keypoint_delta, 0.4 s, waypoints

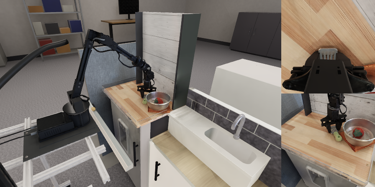R 28 422 719, 0 100 0, 98 0 -19, 32. Camera 434, 0 49 87, 100 1 0

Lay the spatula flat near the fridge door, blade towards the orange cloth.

R481468507532500498466500503
